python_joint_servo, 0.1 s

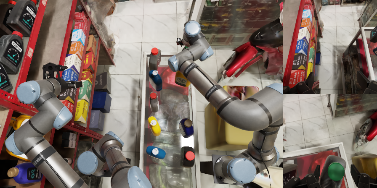R joints -58 -118 -79 -58 76 42, 729 -161 211, 33 -7 -94, -20 -98 0, 66. L joints -44 -52 -110 -86 69 40, 370 444 435, 49 0 -87, 2 -100 1, 88. Camera 20 2 1246, 34 11 -93, 5 -99 -10
right.servo_j([-1.009, -2.060, -1.376, -1.020, 1.335, 0.732])
right.gripper.move(0.066)
left.servo_j([-0.772, -0.908, -1.928, -1.505, 1.211, 0.707])
left.gripper.move(0.088)

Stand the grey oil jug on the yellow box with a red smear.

right.servo_j([-1.010, -2.064, -1.381, -1.011, 1.336, 0.731])
right.gripper.move(0.026)
